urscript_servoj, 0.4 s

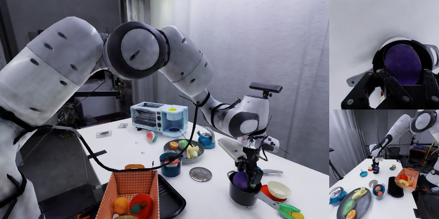R joints -9 46 -3 -88 4 135 13, 688 -145 86, 0 0 -100, 45 89 0, 56. Camera 121 -423 552, 55 79 -27, 82 -57 -3
servoj([-0.1570, 0.8110, -0.0600, -1.5387, 0.0643, 2.3580, 0.2330])
rq_move(95)

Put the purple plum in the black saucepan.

servoj([-0.1614, 0.8895, -0.0562, -1.4854, 0.0766, 2.3849, 0.2419])
rq_move(211)
